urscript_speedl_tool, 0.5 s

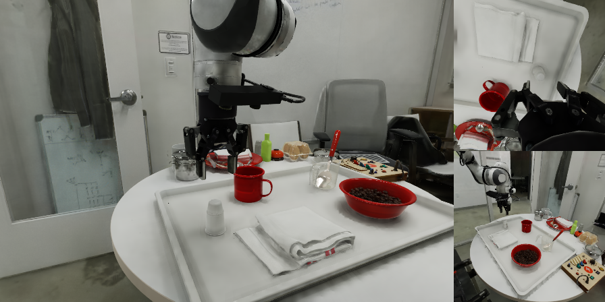R -23 170 478, -2 100 -2, -83 -3 -55, 64. Camera 311, 0 25 97, 100 1 0

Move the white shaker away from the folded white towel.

speedl(in_tool([0.000, 0.009, 0.035, 0.00, 0.00, -0.03]), a=5)
rq_move(62)
